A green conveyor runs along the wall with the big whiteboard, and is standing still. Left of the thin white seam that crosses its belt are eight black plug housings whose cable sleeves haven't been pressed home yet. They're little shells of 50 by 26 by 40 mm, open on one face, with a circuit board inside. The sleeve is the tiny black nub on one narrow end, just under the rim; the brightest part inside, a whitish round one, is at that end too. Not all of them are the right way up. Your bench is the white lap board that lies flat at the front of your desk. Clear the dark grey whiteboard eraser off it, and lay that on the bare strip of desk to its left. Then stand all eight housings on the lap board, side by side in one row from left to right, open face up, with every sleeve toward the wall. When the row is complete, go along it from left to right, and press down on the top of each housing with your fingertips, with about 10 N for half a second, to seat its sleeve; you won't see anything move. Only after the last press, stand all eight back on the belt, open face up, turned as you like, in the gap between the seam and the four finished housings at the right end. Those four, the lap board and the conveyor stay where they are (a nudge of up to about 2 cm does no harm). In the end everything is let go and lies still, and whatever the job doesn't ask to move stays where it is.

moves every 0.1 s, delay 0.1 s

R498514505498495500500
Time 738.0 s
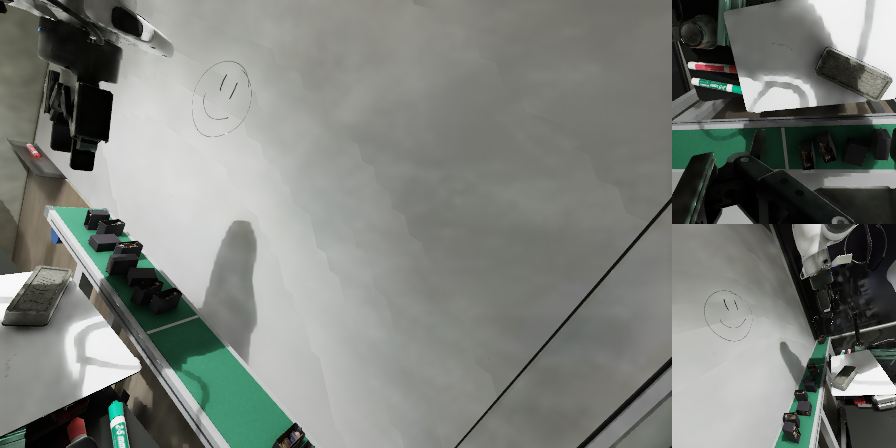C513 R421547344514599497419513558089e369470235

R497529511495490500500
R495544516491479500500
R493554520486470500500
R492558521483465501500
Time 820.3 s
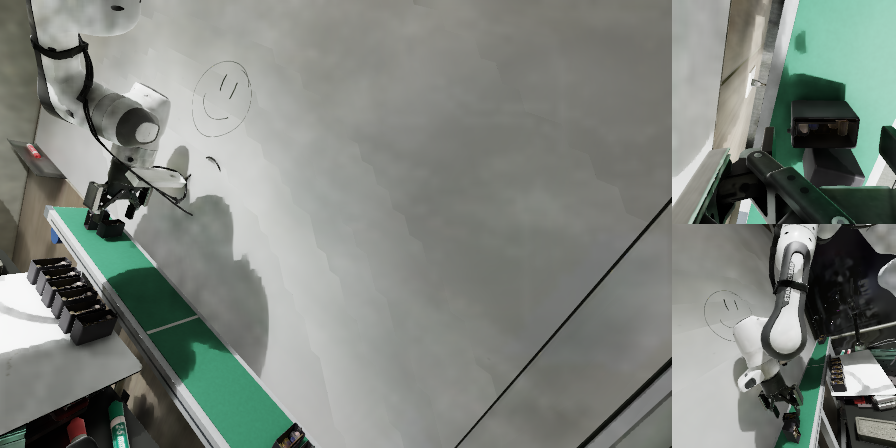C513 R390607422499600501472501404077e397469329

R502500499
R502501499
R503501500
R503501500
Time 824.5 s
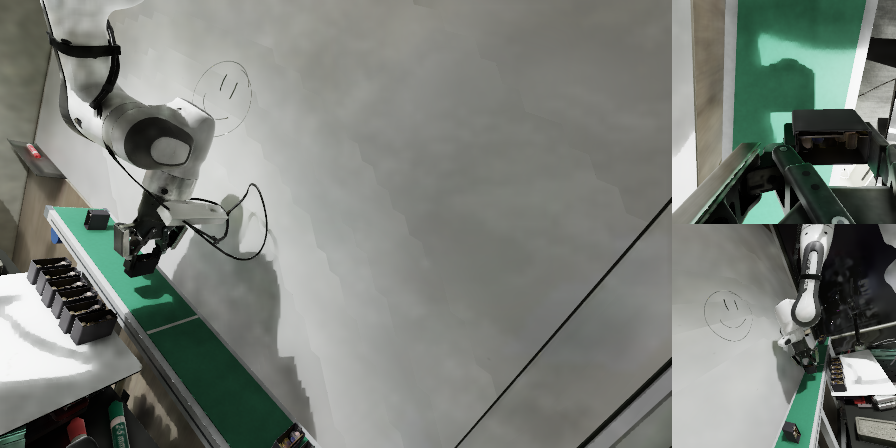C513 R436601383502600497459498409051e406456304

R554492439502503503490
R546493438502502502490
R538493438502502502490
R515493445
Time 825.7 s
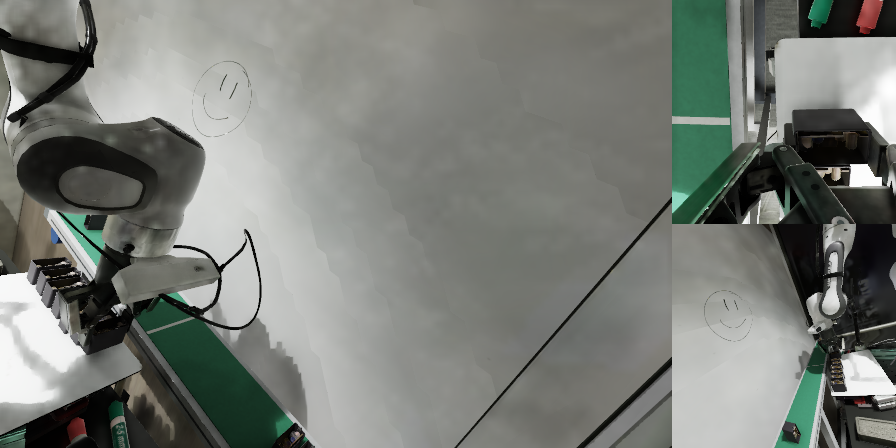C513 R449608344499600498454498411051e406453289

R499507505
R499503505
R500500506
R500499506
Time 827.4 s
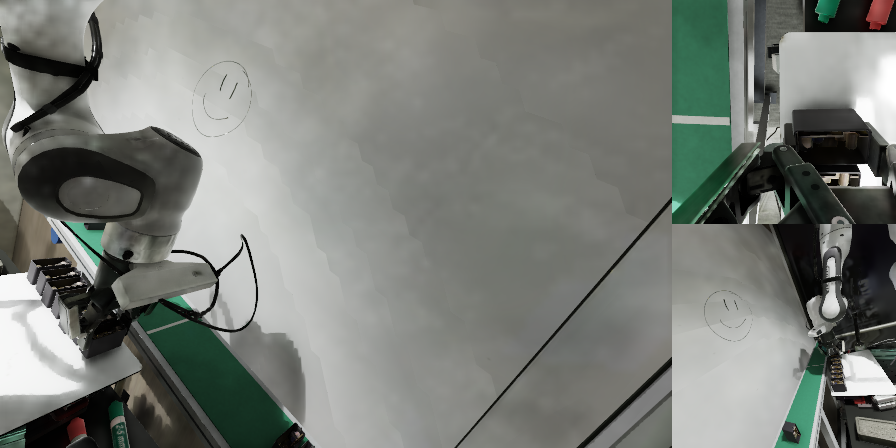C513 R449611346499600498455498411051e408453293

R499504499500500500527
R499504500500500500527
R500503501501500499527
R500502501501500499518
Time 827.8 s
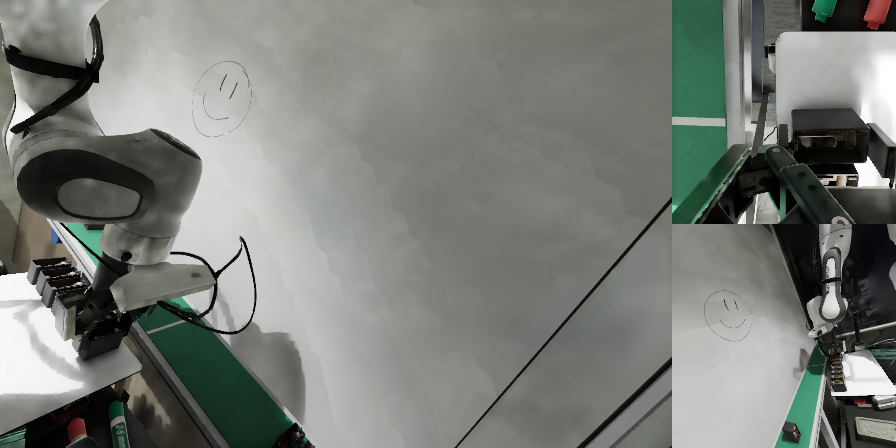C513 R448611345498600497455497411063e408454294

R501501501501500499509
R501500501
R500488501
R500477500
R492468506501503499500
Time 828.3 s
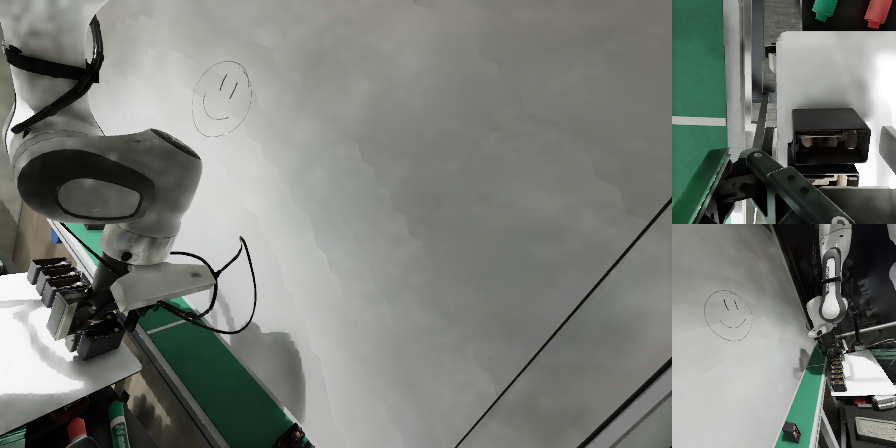C513 R448611345499600497455497411077e407453293

R484461511501506499500
R466465529502519498500
R452472545502531497500
R441483556503541497500
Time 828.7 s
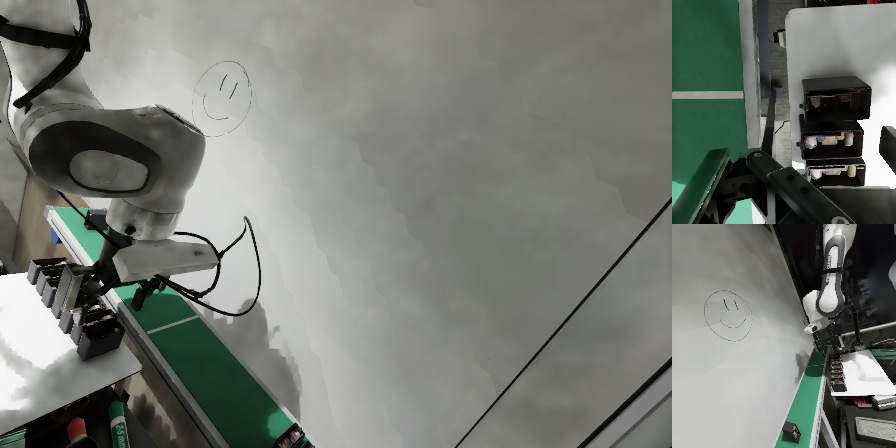C513 R444603352499600499447499415077e402452287

R437491562504546498500
R438497564506549498495
R441500566509551498495
R443503569511552498492
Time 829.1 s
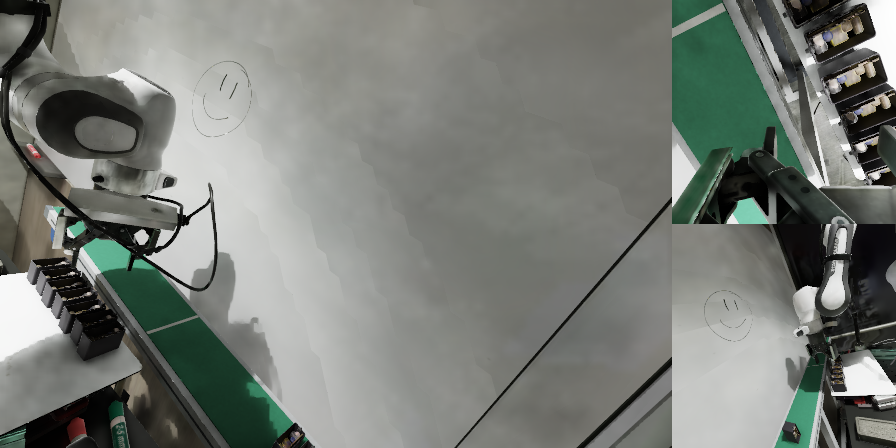C513 R424599370503600504416504445074e398452289

R443504572513553498500
R440505576516554499493e509512548
R442504574517552499500e509513548
R447504566517546500500e507513545
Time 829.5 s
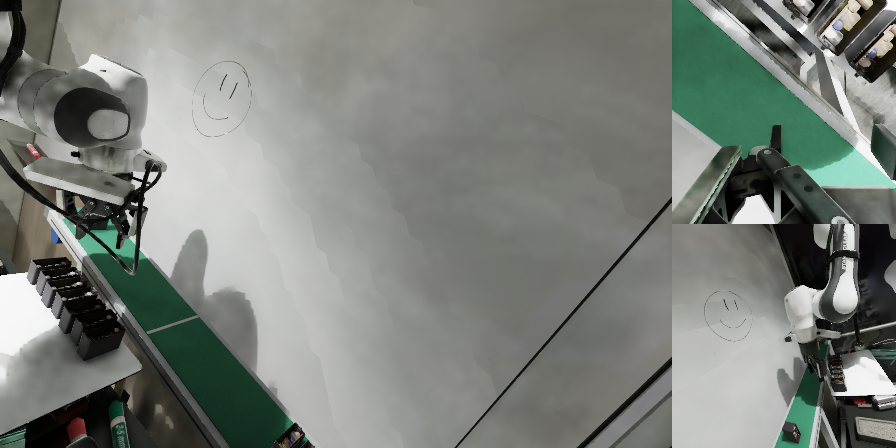C513 R410598386508599511402510484065e398453297

R447504566519545501494e504514545
R452504559518540501494e501514541
R451504560519540502500e497516542
R459504554518535502500e494515538
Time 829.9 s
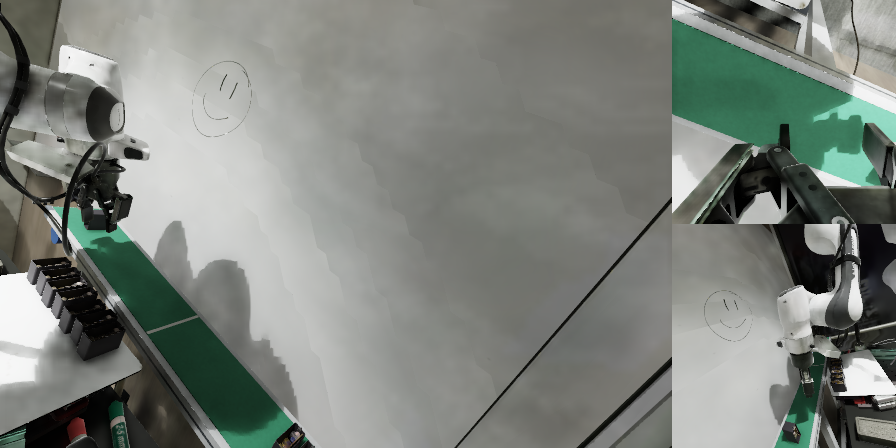C513 R397598400514597520402510517057e398456306

R459505556518533502500e490517540
R459506558518531502500
R469510548513523501500
R480513538508515499500
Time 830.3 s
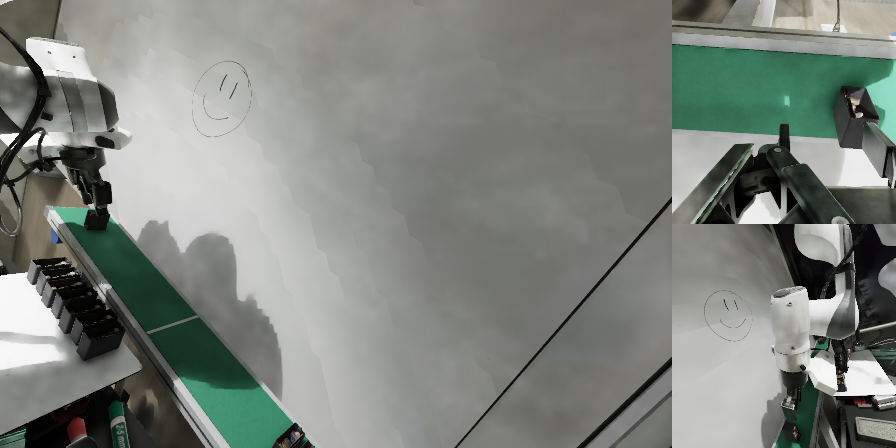C513 R383598414518593531412501547057e396460315

R495512524504508498500
R506508514502505498500
R511504508501503497500
R512501504501502497500
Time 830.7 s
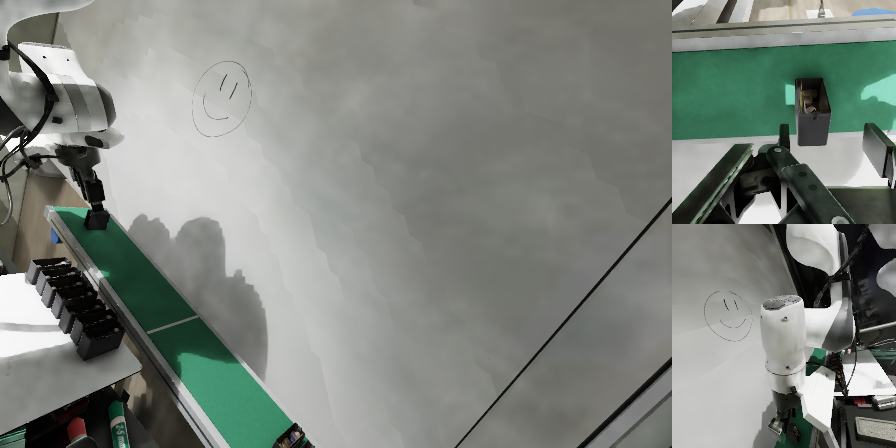C513 R377601421519592533416498554057e393463322

R510500502501502497500
R510500501501502497500
R508500500501501498500
R505500500
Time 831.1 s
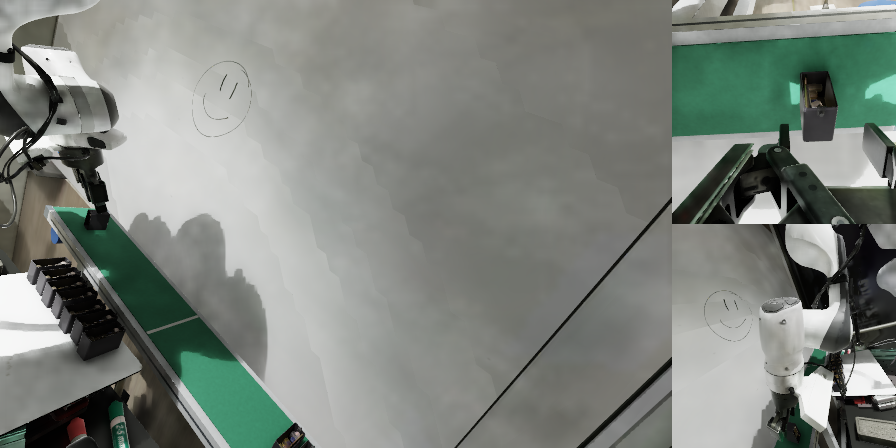C513 R379601422521592533416499555057e394464322

R502500500
hold
hold
hold
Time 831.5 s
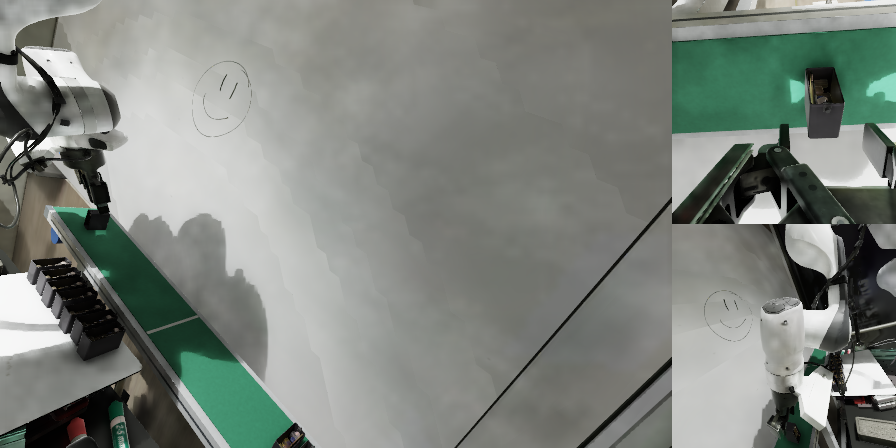C513 R380601422522592534417500555057e394464322

R499510500500498500500
R499520500500495500500
R499527500500496500500
R497530502500497501500
R495522503500498502485
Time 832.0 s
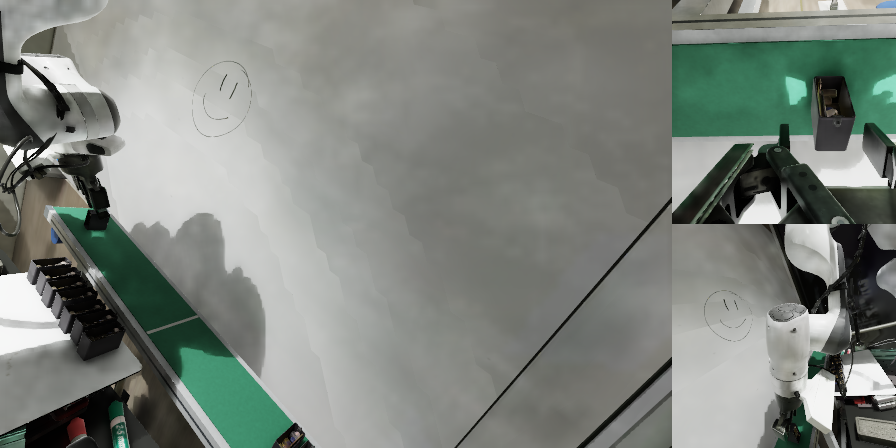C513 R381606421524591534415502553057e393465325

R494513504500499503485
R494505504501499503489
R494501504501499503500
R495500503501499503500
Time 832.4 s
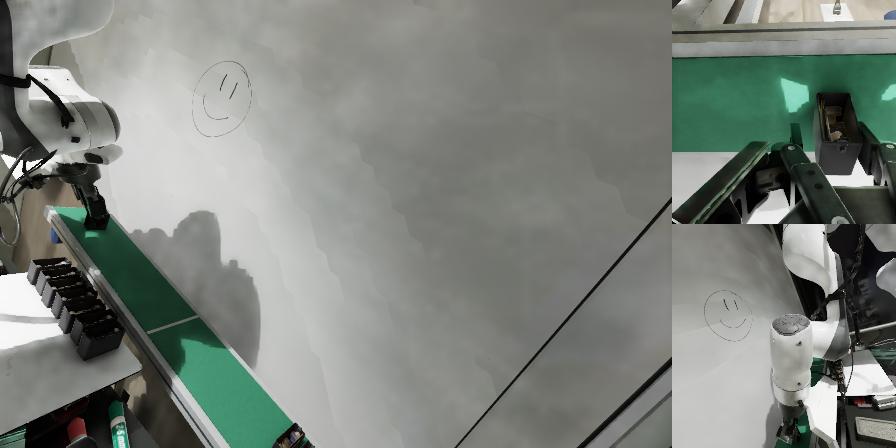C513 R381610422524591534415503553042e393468328

R495501502501499503500
R496501501
R498502500
R498501500
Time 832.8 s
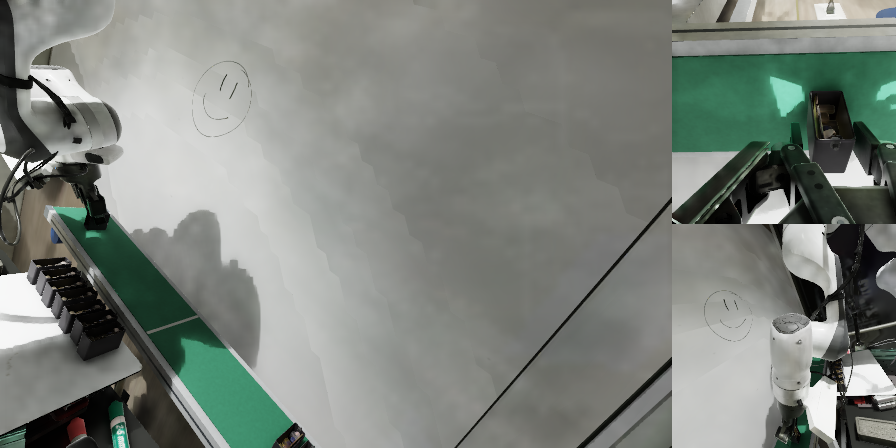C513 R380610422521591535415500552042e393468328

R499501499
hold
R500500500500500500460
R500499500500500500460
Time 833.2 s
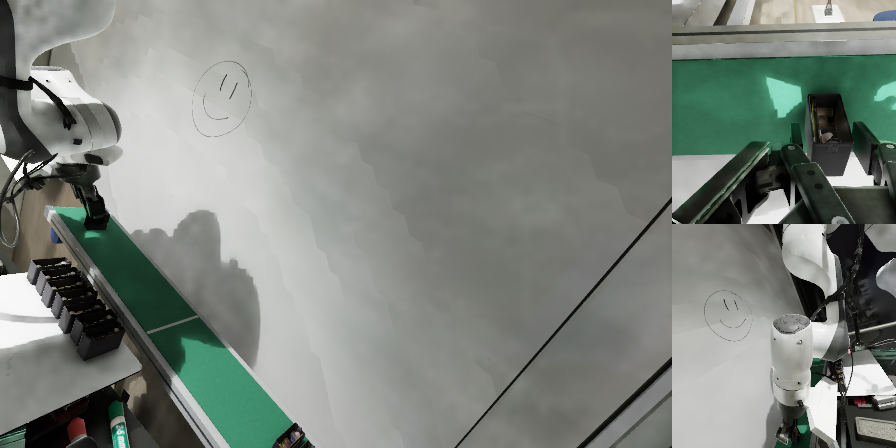C513 R379610422521591535415500552040e393468328

R501499500500500500463
R501499500500500500473
R501490498500500500473
R502482497499500500473
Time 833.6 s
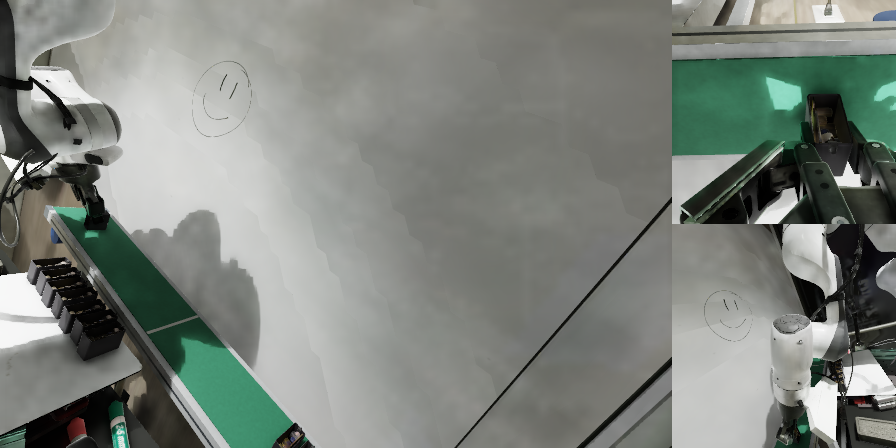C513 R379610422521591535415500552027e393468328

R515477488493494494490
R529474478487488488490
R545479466476479480490
R538484466478482483490
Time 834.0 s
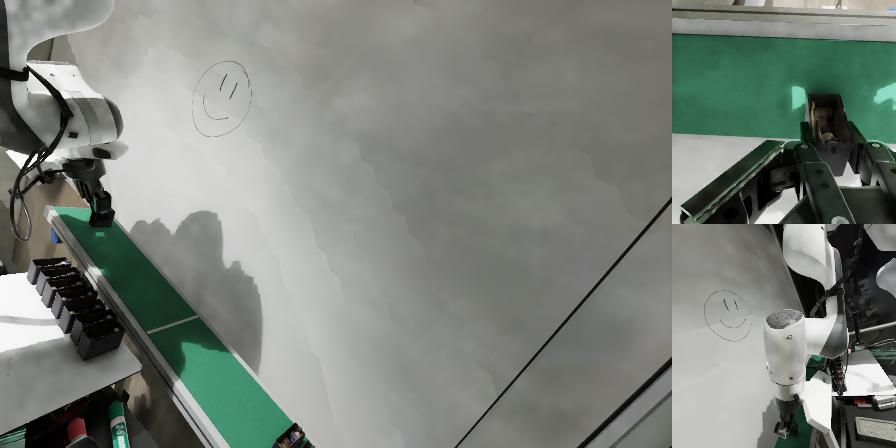C513 R383606422525592531411508546027e394466326

R542489461471477479490
R547492457464473477490
R553494454456468475490
R555493456451467478490
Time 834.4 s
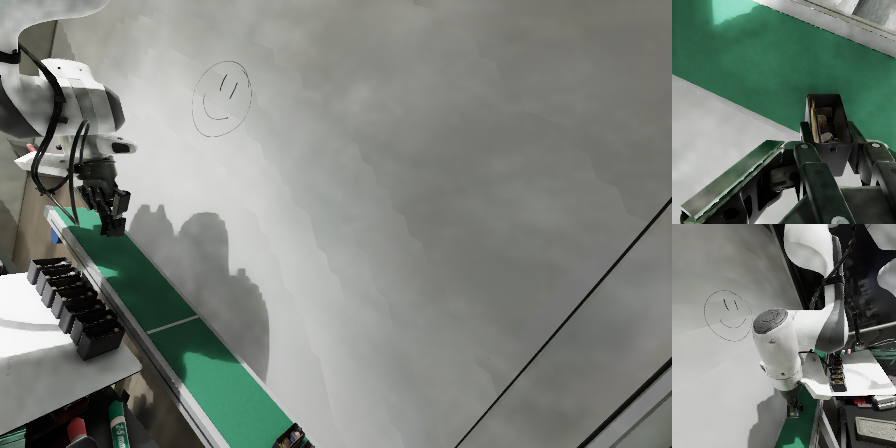C513 R397604413541590513410539517027e395464323

R555494458447468481490
R554497460443470484490
R553500461441472487490
R552502462439475491490
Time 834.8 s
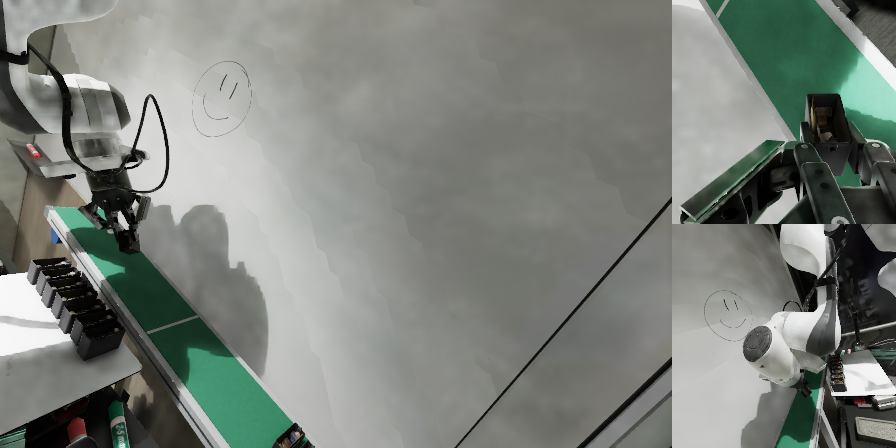C513 R416602401563577488425555464027e396467326

R552503463437477493490
R552506465439481495490
R552509468442484497490
R539517477457489499490
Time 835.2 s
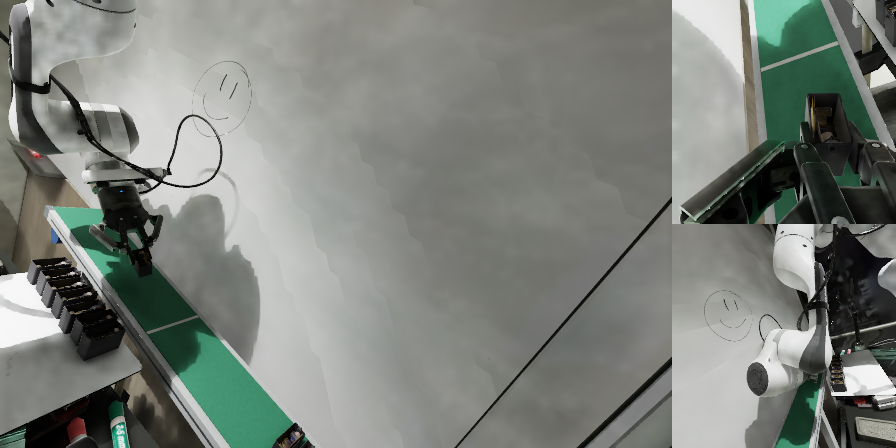C513 R433602389576555464443527422027e397475336

R526522485470494500490
R512519492482498501490
R504513496489499501490
R500504498493500501490
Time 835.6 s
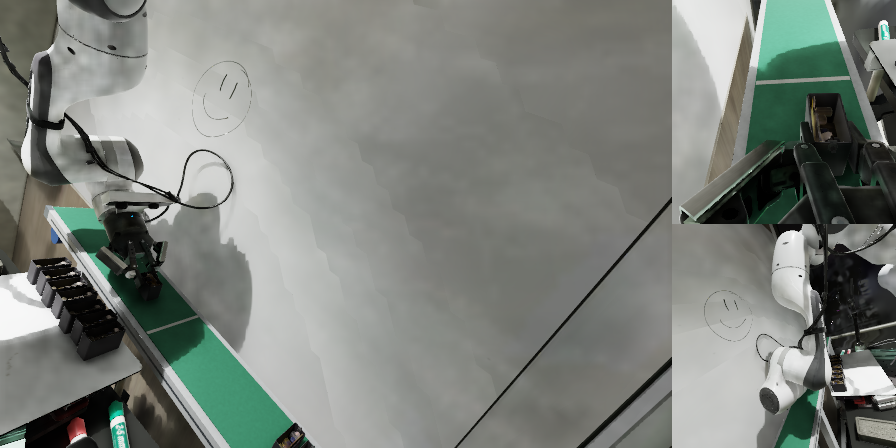C513 R441610384579543456450505414027e399484344

R500499498494500501490
R500498498495500501490
R500498498495500501490
R500498498495501501490
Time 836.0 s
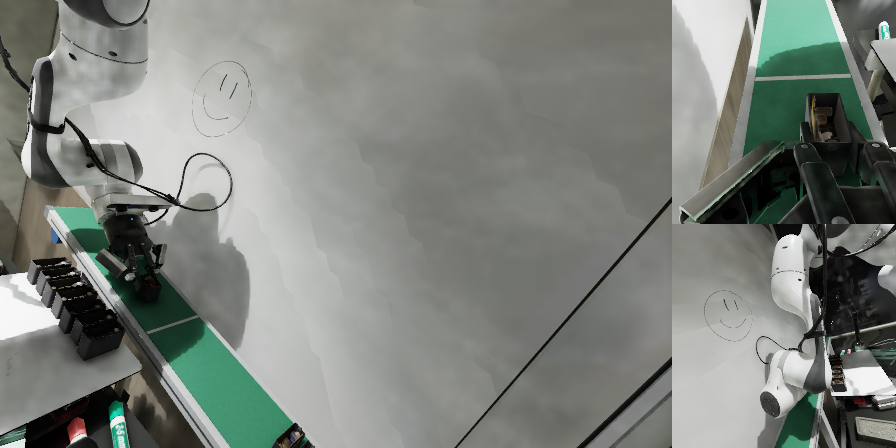C513 R441610385579542456450504414027e399485345

R500498498495501501490
R500498498496501501490
R499499497
R498499497
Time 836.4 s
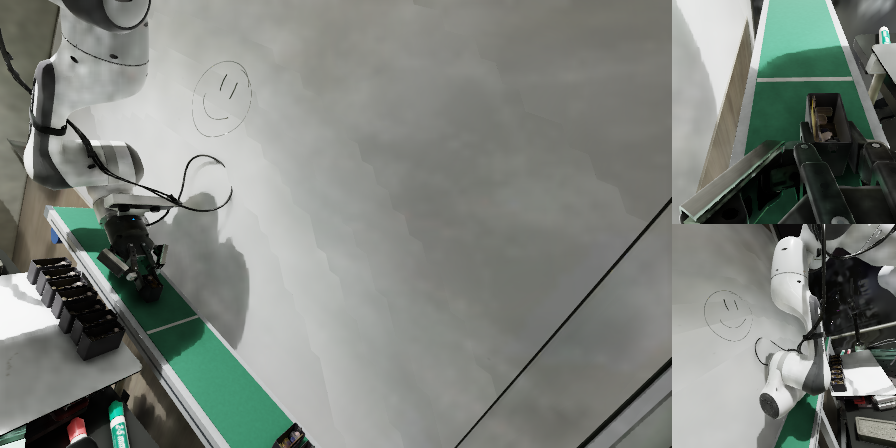C513 R442610385580540455450501413027e399486346

R498499497
R498499498
R498499498
R498499498
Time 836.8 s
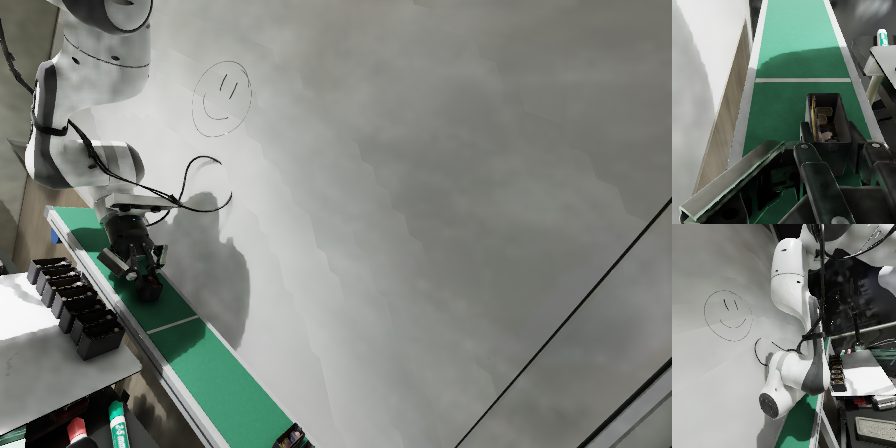C513 R442610385579540454450500413027e399486346

R498499498
R498499498
R499499498
hold
hold
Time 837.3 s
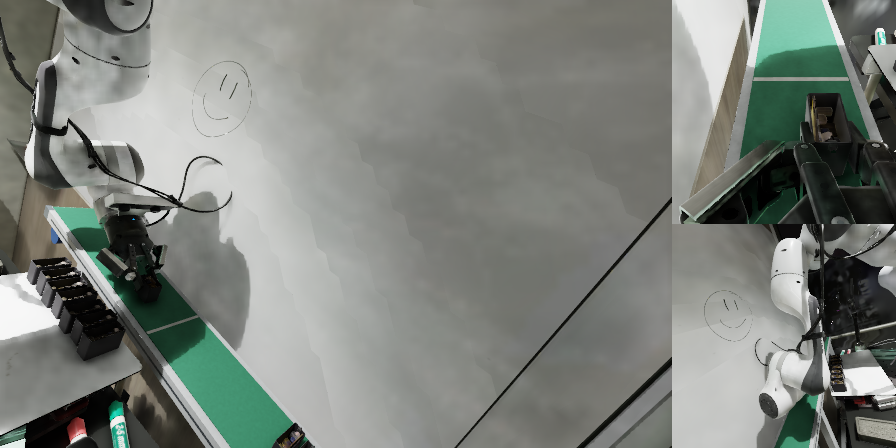C513 R441610384579540454449500414027e400486346

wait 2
R500501500
R500503500
R500503499501500500540
R500503500501500500540
R500503500501500500540
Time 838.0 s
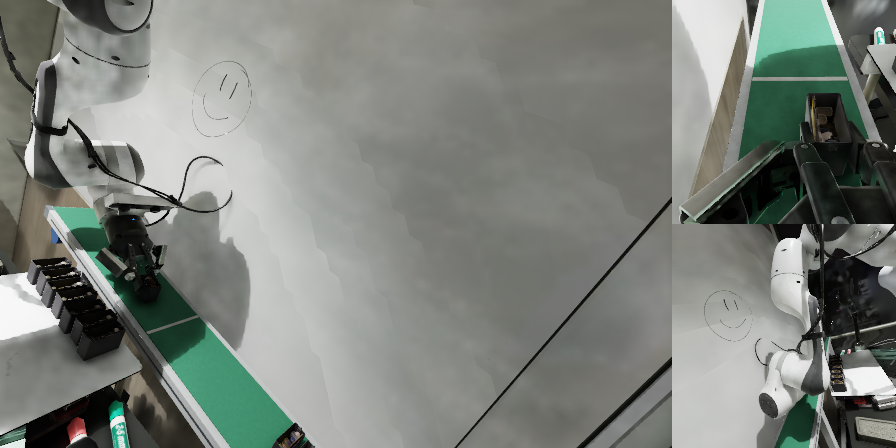C513 R441610384579540453449500414032e400486346

R500504500501500500540
R500503500501500500530
R500502500501500500521
R499494499506502501511
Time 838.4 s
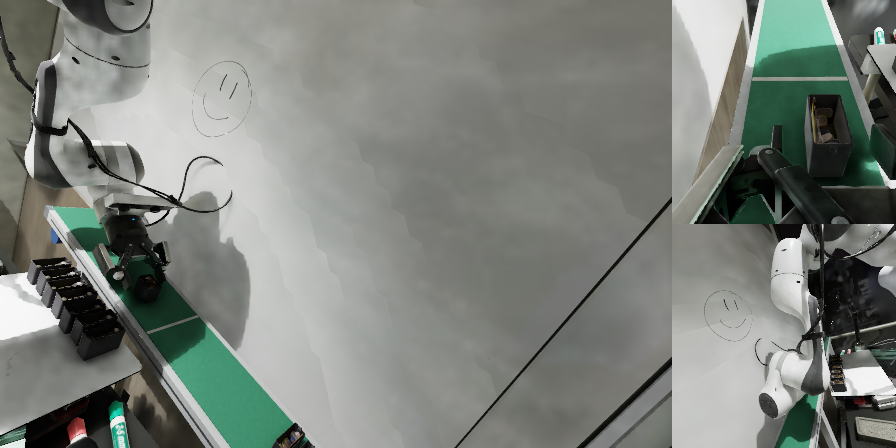C513 R441610384579540453449500414075e400486345

R499487498512504502500
R498486498528512505500
R498488496541518508500
R499489494548525510500
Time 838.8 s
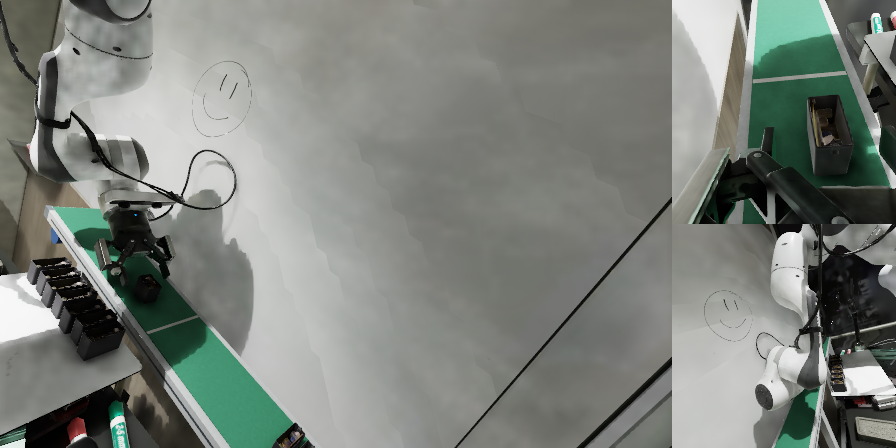C513 R440609386575549454443511419077e401482342

R500488491550530511500
R499489489549535513500
R498490488547537514500
R498492488543541515500
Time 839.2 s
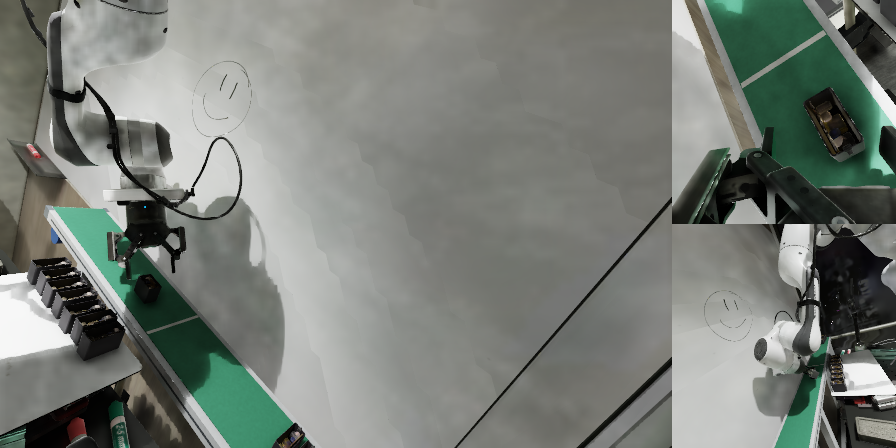C513 R441607386554577465419535453077e406469328

R498493489540543517500
R499496490535545519500
R500498492532546521500
R500502493526544521500
